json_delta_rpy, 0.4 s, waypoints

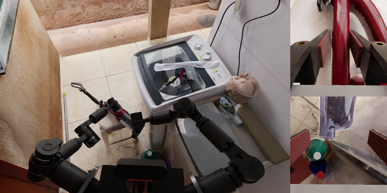R 413 58 -232, 40 4 -91, 78 -54 32, 86. L 665 372 -382, 31 27 -91, 76 -64 7, 30. Camera -136 -19 1014, 57 3 -82, 5 -100 0

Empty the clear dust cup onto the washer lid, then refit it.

{"right": {"position": {"x": 3.9, "y": 2.2, "z": 2.0}, "rotation": {"roll": 0.0, "pitch": -0.4, "yaw": 0.1}}, "left": {"position": {"x": -0.2, "y": 0.0, "z": 0.0}, "rotation": {"roll": 0.0, "pitch": -0.1, "yaw": 0.1}, "grip": 0.00}}
